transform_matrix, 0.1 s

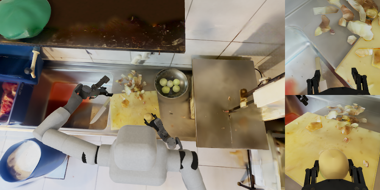R 261 -51 332, 71 61 -36, 64 -76 -1, 61. L 447 271 335, 34 -40 -85, -62 -77 11, 72. Camera 44 -17 1550, 30 2 -95, 6 -100 0
right matrix: 0.283 0.645 0.710 0.261 0.223 -0.764 0.605 -0.051 0.933 -0.013 -0.360 0.332; gripper: 0.061
left matrix: 0.702 -0.623 0.344 0.447 -0.492 -0.774 -0.398 0.271 0.515 0.111 -0.850 0.335; gripper: 0.072

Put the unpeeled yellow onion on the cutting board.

right matrix: 0.282 0.644 0.712 0.261 0.221 -0.765 0.605 -0.050 0.934 -0.013 -0.358 0.313; gripper: 0.026
left matrix: 0.678 -0.623 0.391 0.467 -0.489 -0.779 -0.393 0.209 0.549 0.076 -0.832 0.365
